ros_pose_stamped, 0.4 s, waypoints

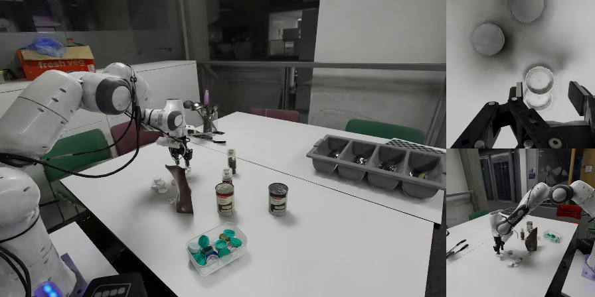R 675 257 54, 0 0 -100, -25 97 0, 56. Camera 30 -659 636, 66 63 -42, 67 -74 -6
pose: {position: {x: 0.6746, y: 0.2567, z: 0.0544}, orientation: {x: 0.124, y: -0.992, z: 0.001, w: 0.001}}
gripper: {position: 0.0562}

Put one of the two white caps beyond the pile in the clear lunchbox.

pose: {position: {x: 0.6762, y: 0.2550, z: 0.0154}, orientation: {x: 0.141, y: -0.990, z: 0.000, w: -0.002}}
gripper: {position: 0.0555}
